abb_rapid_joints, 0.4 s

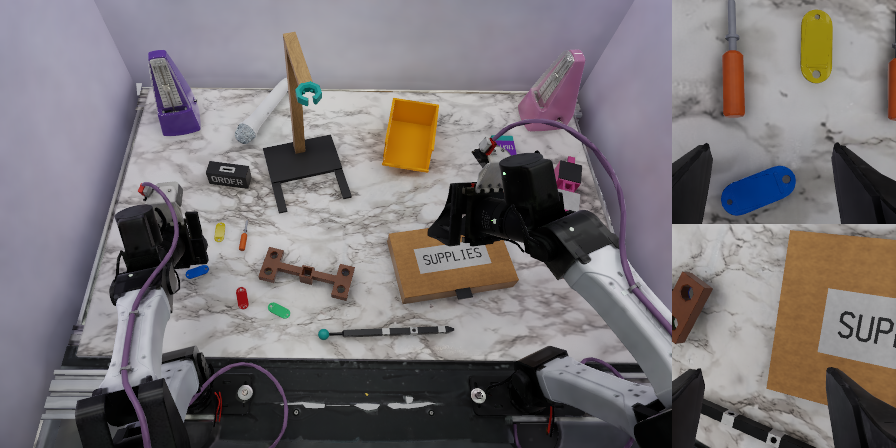R joints 24 59 56 -39 -11 19, 244 -143 202, 58 48 -66, 31 -88 -37, 53. L joints 15 52 25 -10 15 1, 270 337 85, 79 -4 -61, 4 -99 12, 53. Camera -175 60 936, 50 -1 -87, 0 -100 1
T_ROB_R: MoveAbsJ [24.2,58.7,56.0,-39.0,-11.0,18.7], vmax, fine, tool0;
T_ROB_R: g_MoveTo 53.2;
T_ROB_L: MoveAbsJ [15.2,52.1,24.7,-10.0,14.9,1.4], vmax, fine, tool0;
T_ROB_L: g_MoveTo 52.6;

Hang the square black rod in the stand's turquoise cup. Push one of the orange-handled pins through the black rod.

T_ROB_R: MoveAbsJ [33.3,63.7,59.9,-43.9,-7.6,8.9], vmax, fine, tool0;
T_ROB_R: g_MoveTo 52.2;
T_ROB_L: MoveAbsJ [17.0,63.5,22.5,9.1,13.5,7.7], vmax, fine, tool0;
T_ROB_L: g_MoveTo 53.3;
